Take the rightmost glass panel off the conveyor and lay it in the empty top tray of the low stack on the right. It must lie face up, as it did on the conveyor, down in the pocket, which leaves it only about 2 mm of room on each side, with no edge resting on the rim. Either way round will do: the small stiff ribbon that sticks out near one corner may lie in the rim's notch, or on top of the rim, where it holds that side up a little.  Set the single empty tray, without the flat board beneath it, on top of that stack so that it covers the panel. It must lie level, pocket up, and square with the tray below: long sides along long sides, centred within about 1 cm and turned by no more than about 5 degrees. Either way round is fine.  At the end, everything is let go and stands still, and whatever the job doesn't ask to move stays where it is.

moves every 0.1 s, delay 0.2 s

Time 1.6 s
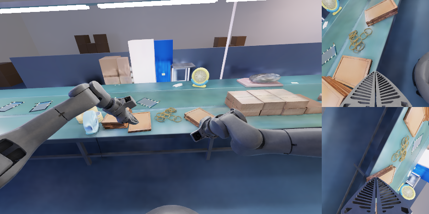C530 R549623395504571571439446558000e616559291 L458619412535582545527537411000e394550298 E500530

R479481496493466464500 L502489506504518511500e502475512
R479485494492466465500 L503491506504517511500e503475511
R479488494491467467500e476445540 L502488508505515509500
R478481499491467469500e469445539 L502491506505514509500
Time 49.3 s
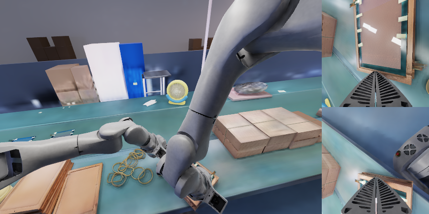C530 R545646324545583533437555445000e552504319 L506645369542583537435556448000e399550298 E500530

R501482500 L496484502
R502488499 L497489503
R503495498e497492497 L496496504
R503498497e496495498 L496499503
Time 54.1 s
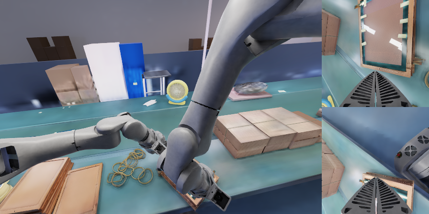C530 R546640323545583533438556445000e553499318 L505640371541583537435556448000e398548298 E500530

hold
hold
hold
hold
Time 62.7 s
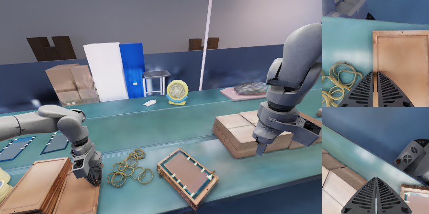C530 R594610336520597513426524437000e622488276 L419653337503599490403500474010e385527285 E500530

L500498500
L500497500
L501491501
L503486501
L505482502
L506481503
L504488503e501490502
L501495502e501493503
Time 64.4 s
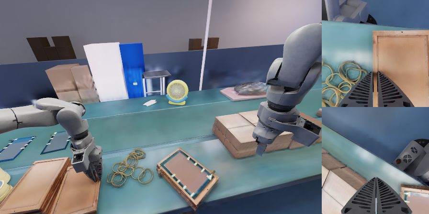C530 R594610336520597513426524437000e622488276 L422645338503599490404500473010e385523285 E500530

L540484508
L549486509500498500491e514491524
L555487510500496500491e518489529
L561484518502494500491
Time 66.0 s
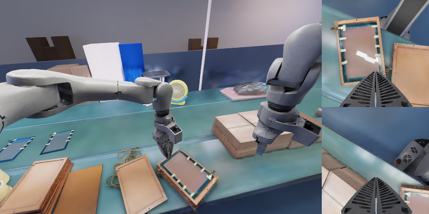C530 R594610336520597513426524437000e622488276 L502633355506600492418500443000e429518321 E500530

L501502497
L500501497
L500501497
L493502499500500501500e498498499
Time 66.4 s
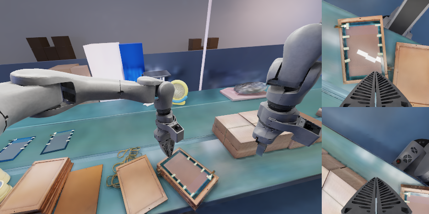C530 R594610336520597513426524437000e622488276 L505632355506600493418501443000e429517322 E500530

L474505502503501504500e491492496
L450506507507503508500e481483492
L428505509509504511500e473476486
L417502503510505511500e465472480
L415499493509505509500e459471473
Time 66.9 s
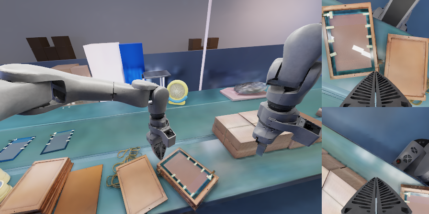C530 R594610336520597513426524437000e622488276 L486637356495600499416495446000e423512318 E500530

L424497479506504506500e457472467
L440497467504503502500e458477463
L462496459503503498500e460482461
L484495456502503494500e464488461
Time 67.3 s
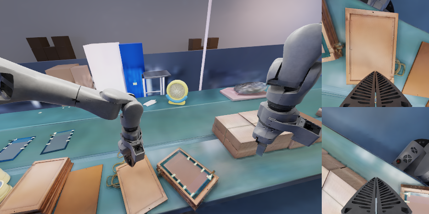C530 R594610336520597513426524437000e622488276 L453639346484599507413490451000e408504308 E500530

L501494459502503492500e470494465
L511494468502502493500e478498472
L512494483502501495500e487500483
L506497494501501497500e495499492
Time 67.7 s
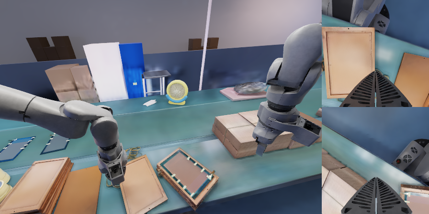C530 R594610336520597513426524437000e622488276 L450639328493599508411497454000e396500296 E500530

L502498501
L501498502
hold
hold
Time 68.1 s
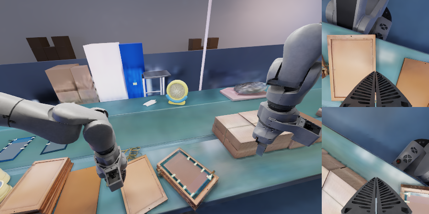C530 R594610336520597513426524437000e622488276 L451638327495599509411500455000e394500293 E500530

hold
hold
L500511502500500500523
L499519503500500500523
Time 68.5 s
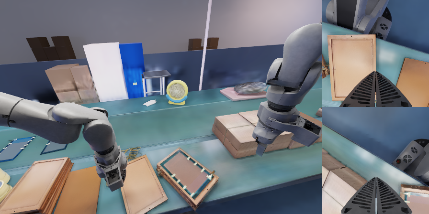C530 R594610336520597513426524437000e622488276 L451638327495599509411500455000e394500294 E500530

L499516502500500501516
L499514501
L499514502
L499512501
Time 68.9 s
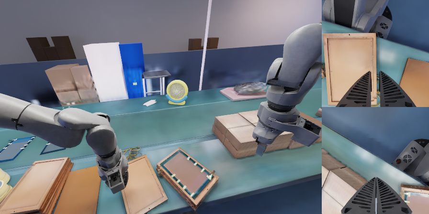C530 R594610336520597513426524437000e622488276 L451644328495599509411500455022e396502297 E500530

L499509501
L499508501
L499507502
L500505501
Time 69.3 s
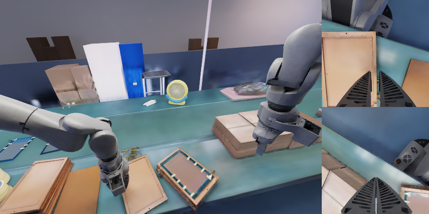C530 R594610336520597513426524437000e622488276 L451648328495599509411500455022e397504299 E500530

L500504501
L500504502
L500504502
L500503502
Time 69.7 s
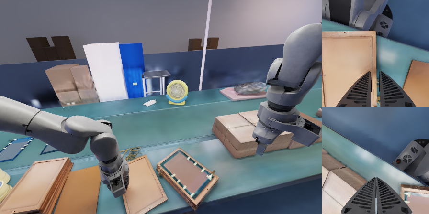C530 R594610336520597513426524437000e622488276 L451650328495599509411499455022e398505300 E500530

L500503502
L500502502
hold
hold
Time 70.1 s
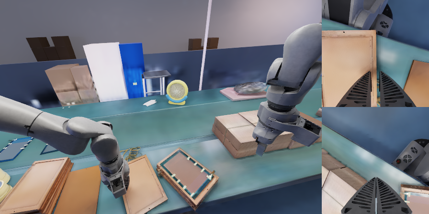C530 R594610336520597513426524437000e622488276 L451652328495599509411499455022e398506301 E500530

hold
hold
hold
hold
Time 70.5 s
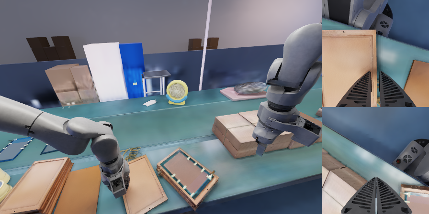C530 R594610336520597513426524437000e622488276 L451652328495599509411499455022e398506301 E500530

L500501500
hold
L499501500500500500494
L499501500500500500494
L500501499500500500481
L500501499500500500485
L500501499499500500493
L500501499499500500493
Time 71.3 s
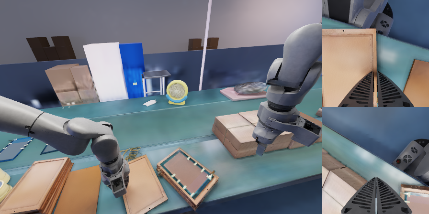C530 R594610336520597513426524437000e622488276 L450652329495599510411500455008e398506301 E500530

L500500499500500500493
L500498499
L500496499
L499491499
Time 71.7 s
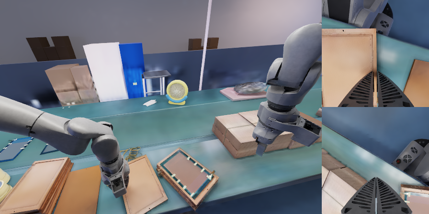C530 R594610336520597513426524437000e622488276 L450652329495599509411500455008e398506301 E500530

L498487498499500500493
L498483498497500498493
L498481498494500497493
L497481502494500496493
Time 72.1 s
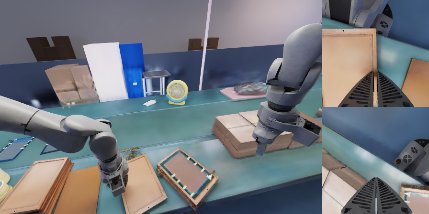C530 R594610336520597513426524437000e622488276 L450648327496600508411500455008e396504298 E500530

L499482504494500496493
L499489503497500498493
L499496503
hold
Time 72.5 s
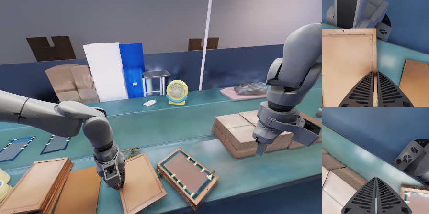C530 R594610336520597513426524437000e622488276 L449642328500600500411500455008e394501294 E500530

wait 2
L505497500
L511495501
L523494501499499500493
L530495501499498500493
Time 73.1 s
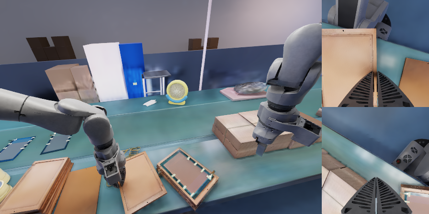C530 R594610336520597513426524437000e622488276 L451641329500600501411501455008e396500296 E500530

L538498501499496500493
L544500501499495500493
L549502501499494501493e541499533
L551503501499494501493e544502532
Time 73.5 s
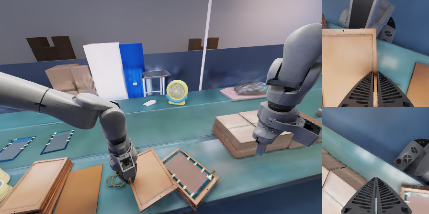C530 R594610336520597513426524437000e622488276 L466638331501600500413501450008e405499304 E500530

L551504503500494500493
L551505503500494500493
L549506503500494501493
L548506503500494501493
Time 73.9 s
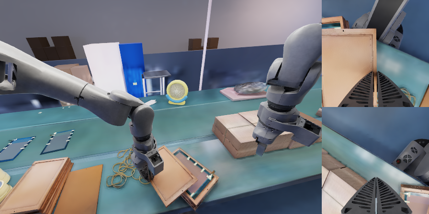C530 R594610336520597513426524437000e622488276 L487638332501600500418501442008e422501315 E500530

L541507501499496500493
L536507501499497500493
L526506501
L519505500
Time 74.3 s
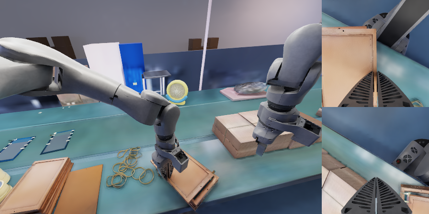C530 R594610336520597513426524437000e622488276 L505640334501600500422500437008e436505321 E500530

L509503499
L503501499
hold
hold
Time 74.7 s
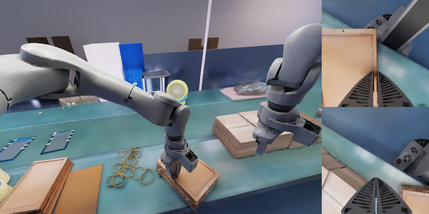C530 R594610336520597513426524437000e622488276 L509641334500600500422500437008e442507322 E500530

hold
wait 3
L501502500
L501504500501500499493
L501505500
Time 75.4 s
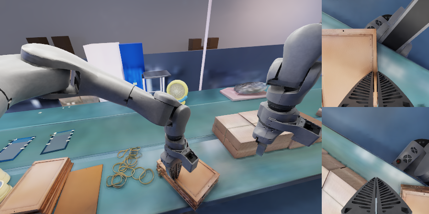C530 R594610336520597513426524437000e622488276 L509641334500600499423500437008e442507323 E500530

L500505500
L500505502
L500504502
L501503503
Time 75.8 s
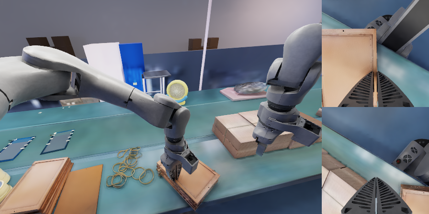C530 R594610336520597513426524437000e622488276 L509643333501600499423500436008e442508323 E500530

L501502503
L501501503
L501501502
L501501502
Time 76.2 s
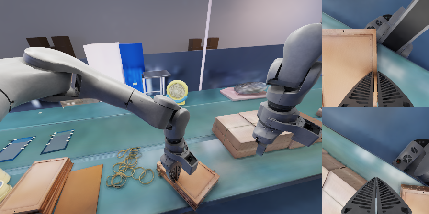C530 R594610336520597513426524437000e622488276 L509644333501600499423500436008e442509323 E500530

L501501503
hold
hold
hold
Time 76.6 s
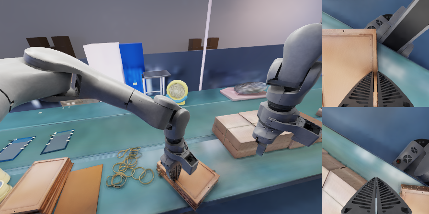C530 R594610336520597513426524437000e622488276 L510644334501600500423501436008e442509323 E500530

hold
hold
L500500499501500500514
L500500499501500500513
L500500499500500500511
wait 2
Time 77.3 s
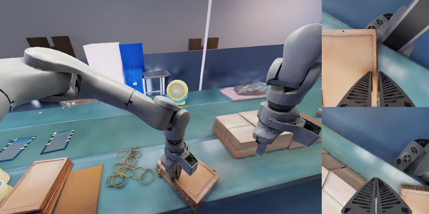C530 R594610336520597513426524437000e622488276 L510644334501600501423502437019e442509323 E500530

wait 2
L500496499
L500493499
L499485500
L499479500
L494470501
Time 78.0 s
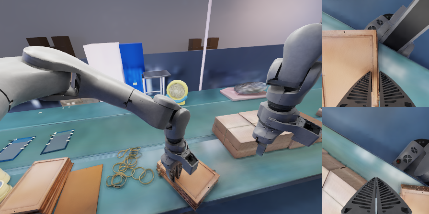C530 R594610336520597513426524437000e622488276 L510642334501600501422502437019e441507322 E500530

L488465503
L491477503
L497491501
L499498498
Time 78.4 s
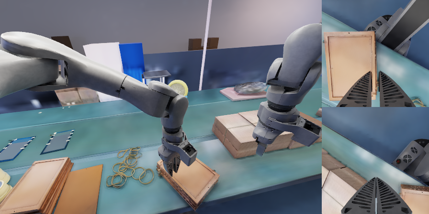C530 R594610336520597513426524437000e622488276 L507631335501600502423502437019e437501320 E500530

L500499497
hold
hold
hold
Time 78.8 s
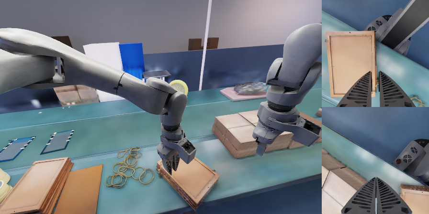C530 R594610336520597513426524437000e622488276 L507630335501600501423502436019e436500320 E500530

hold
L500500503501501500500e500500500
L502502511502502499500e500500500
L504503523504503498500e500500500
L506504537506504496500e500500500
L505505546507505495500e500500500
L502505553508507496500e499500500
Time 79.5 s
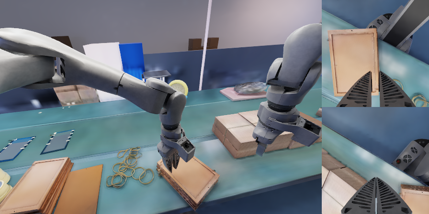C530 R594610336520597513426524437000e622488276 L508632342504600505420506440019e436500320 E500530

L498504558509508496500e499501500
L493504559509509497500e499500500
L486504559510511498500e498500500
L479504557509512499500e498500499
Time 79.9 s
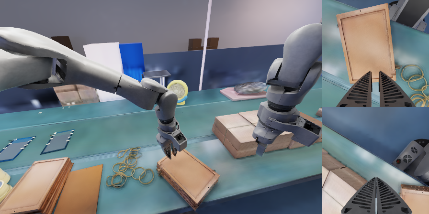C530 R594610336520597513426524437000e622488276 L508634363510598515415516451019e436500320 E500530

L470503552507512501500e498500499
L462503548507512502500e497500499
L455503540505512504500e497500499
L449503532503512505500e497501499
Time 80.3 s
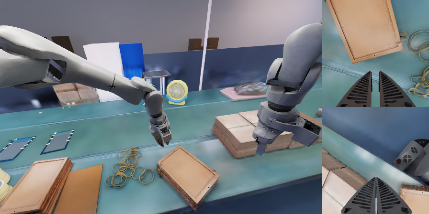C530 R594610336520597513426524437000e622488276 L496637384513596523407520469019e435501320 E500530

L445502525501511506500e497501499
L441502517500509507500e497501499
L441501511499508507500e497500499
L444499505497507507500e498500499
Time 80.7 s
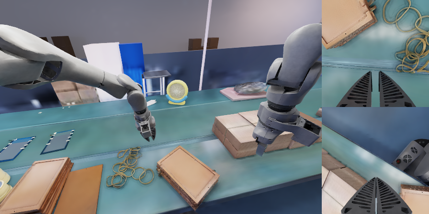C530 R594610336520597513426524437000e622488276 L474638393508597523402512484019e434501320 E500530

L450497502497505507500e498501500
L457498500497504506500e498500500
L467498499498503504500e499500500
L480499500e499500499
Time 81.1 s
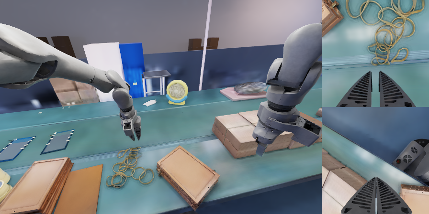C530 R594610336520597513426524437000e622488276 L454638394500598518400502492019e433501319 E500530

L492498501e499500500
L497499502
L498500501
hold
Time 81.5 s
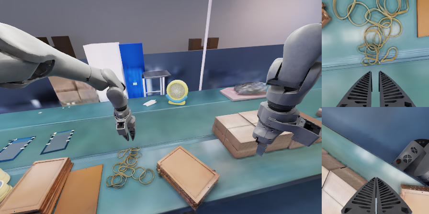C530 R594610336520597513426524437000e622488276 L449638394499599517400500493019e433501319 E500530

hold
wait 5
L508505493497496500500
L516511485495493499500
L520517483495492499500
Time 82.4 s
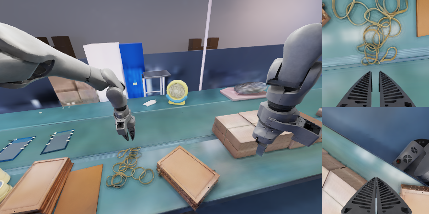C530 R594610336520597513426524437000e622488276 L450638393499599516400500491019e434502320 E500530

L517519484495492499500
L512513489496495500500
L506513495497495500500
L505514497497495500500
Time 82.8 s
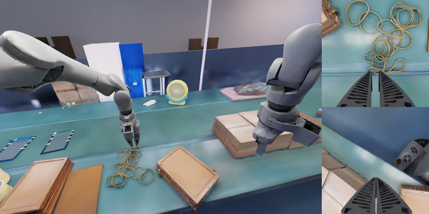C530 R594610336520597513426524437000e622488276 L456644387498600509402500482019e437506321 E500530

L504515496497495500500
L505513495498496499500
L503508497
L502506499
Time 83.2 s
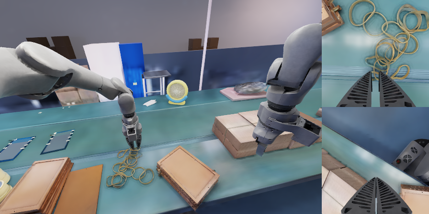C530 R594610336520597513426524437000e622488276 L458649386499600505403500476019e439510323 E500530

L502506500
L503506501
L502506501
L502503501
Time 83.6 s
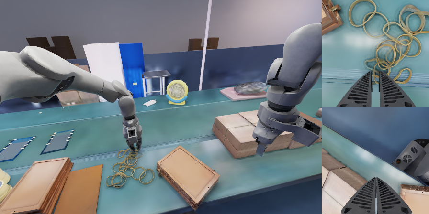C530 R594610336520597513426524437000e622488276 L458652385499600505403500475019e439512323 E500530

L501503502
L501504502
L501505501
L501503501
